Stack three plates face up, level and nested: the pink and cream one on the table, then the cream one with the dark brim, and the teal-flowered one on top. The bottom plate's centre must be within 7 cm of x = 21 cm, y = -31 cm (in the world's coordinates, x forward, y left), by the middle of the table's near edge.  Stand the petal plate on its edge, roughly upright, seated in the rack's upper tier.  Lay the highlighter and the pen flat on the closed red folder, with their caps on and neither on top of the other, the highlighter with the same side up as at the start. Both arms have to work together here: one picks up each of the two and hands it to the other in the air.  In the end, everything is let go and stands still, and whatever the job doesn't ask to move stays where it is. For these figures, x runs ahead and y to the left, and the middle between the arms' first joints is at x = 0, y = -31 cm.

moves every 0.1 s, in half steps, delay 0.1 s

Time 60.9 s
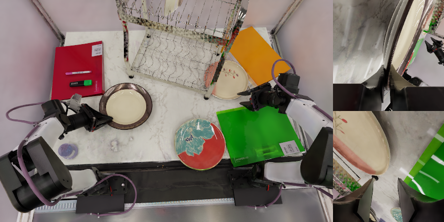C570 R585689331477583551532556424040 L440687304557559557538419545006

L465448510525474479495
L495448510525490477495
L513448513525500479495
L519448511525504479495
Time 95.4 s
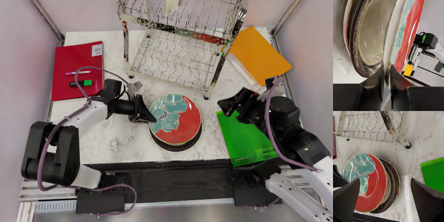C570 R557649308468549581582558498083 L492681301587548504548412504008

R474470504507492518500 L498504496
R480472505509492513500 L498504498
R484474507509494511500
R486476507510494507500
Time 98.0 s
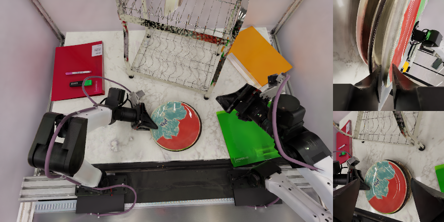C570 R554645309461544581577564502083 L493690296586551500551414507015

L487508511502496572506
L482516507500494574512
L478518503500492572508
L476516503500492564509
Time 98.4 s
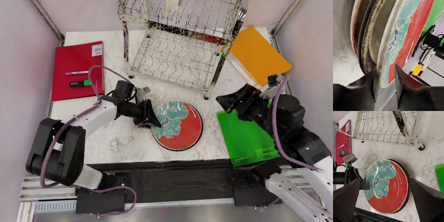C570 R554645308462544581577564502083 L495689297573569498569428506029

L474514506503492558500
L471512510505492546500
L471512512508492537500
L471514512508494531500
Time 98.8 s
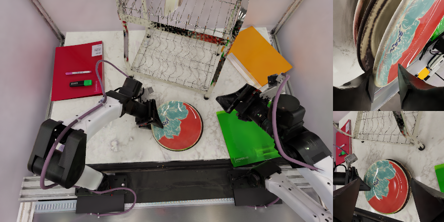C570 R554645308462544581577564502083 L495689296563577497577437508033

L473512512510494529500
L475510513510496527500
L477510515511496525500
L479508515511496523500
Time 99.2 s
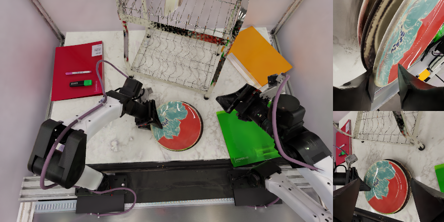C570 R554645308462544581577564502083 L494689295560580496580440508033

L481506517511496521500
L481508515509496517500
L483510511507496514500
L488512507505496510500
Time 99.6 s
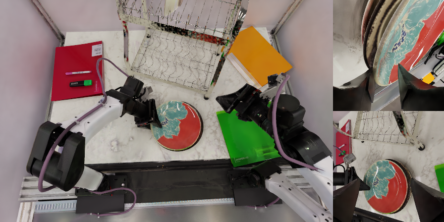C570 R554645308462544581577564502083 L493689297556583500583445507033

L492508506504498506500
L496506502
hold
hold
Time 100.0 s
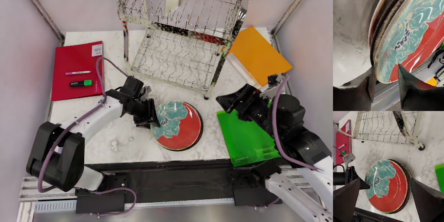C570 R554645308462544581577564502083 L492690298553585502585447507033

hold
L494498498
L486496497
L476492497
L468488494
L456486491
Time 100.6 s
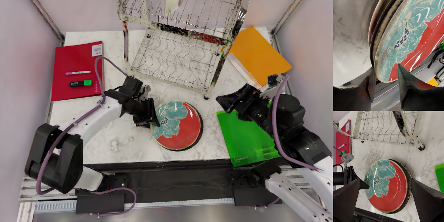C570 R554645308462544581577564502083 L490688299553585504585447506033

L451484485494502500500
L445482483494504500500
L439480480492506500500
L437468480492506500500
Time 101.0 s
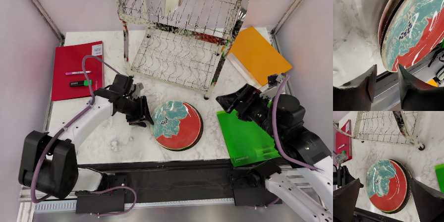C570 R554645308462544581577564502083 L483685299553585505584447507033

L439452480492506500500
L441428489512492499511
L440412491530480498511
L440404495548466495520
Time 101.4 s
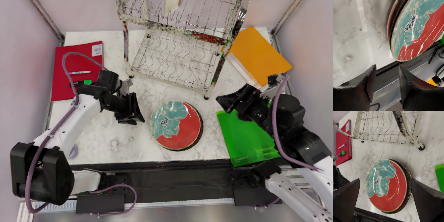C570 R554645308462544581577564502083 L474674300553583515583445506043

L440412497554456495513
L440430505552448495520
L439436519554444495512
L438438530554444495519
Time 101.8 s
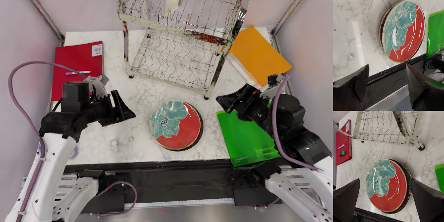C570 R554645308462544581577564502083 L466656298550568554580440503066

L438438534554444493511
L444450537545452493513
L450462537536458494506
L464488536518470495500
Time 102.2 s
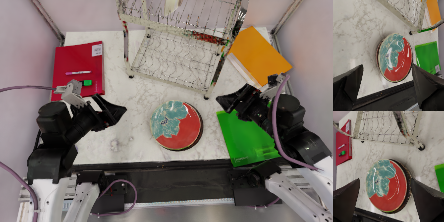C570 R554645308462544581577564502083 L460643299537545581577436501082

L474504531508480498500
L478512527500486500500
L483516523498490502500
L483518521496492502500
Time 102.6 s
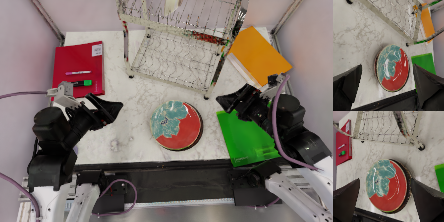C570 R554645308462544581577564502083 L458641300534541585575434502082

L483520519496492502500
L487520517496492502500
L491516512
L498506506
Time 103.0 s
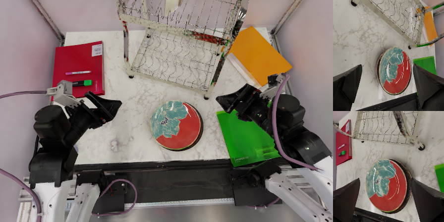C570 R554645308462544581577564502083 L456644303530543585576435506082

hold
hold
hold
hold
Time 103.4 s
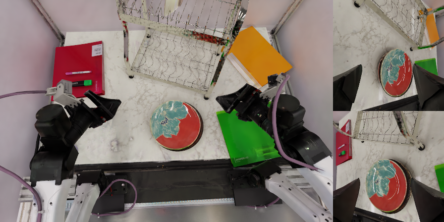C570 R554645308462544581577564502083 L456644303529542586576435506083

hold
hold
hold
hold
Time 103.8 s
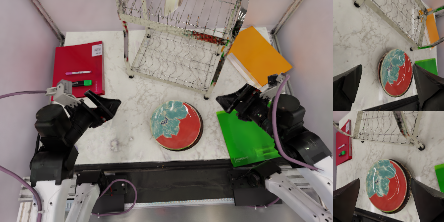C570 R554645308461544581577564502083 L456644303529542586576435506083

hold
hold
hold
hold
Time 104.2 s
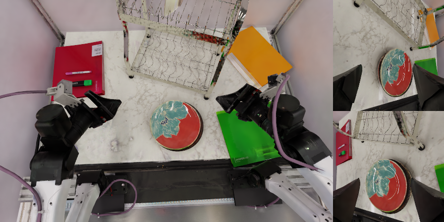C570 R554645308461544581577564502083 L456644303529542586576435506083

hold
hold
hold
hold
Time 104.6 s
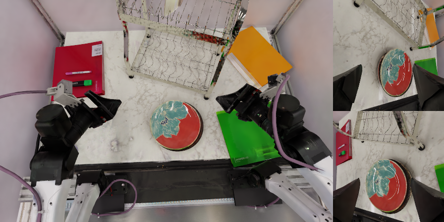C570 R554645308461544581577564502083 L456644303529542586576435506083

done
